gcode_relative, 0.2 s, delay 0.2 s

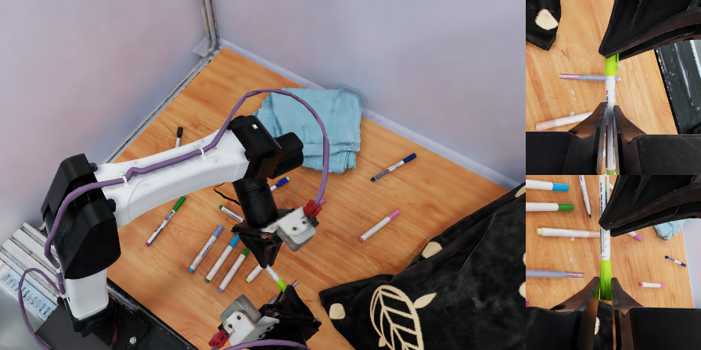R 223 9 150, 59 67 -46, 74 -22 64, 11. L 252 65 152, -47 -68 -57, -88 31 36, 9. Camera 148 2 772, 36 24 -90, 54 -84 -1

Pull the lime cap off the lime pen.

T1 G91 G1 X-4.9 Y-3.4 Z-19.1 A4.4 B12.1 C-3.6 S0.0
T2 G91 G1 X0.3 Y1.3 Z-0.9 A0.3 B-0.2 C-0.1 S0.0
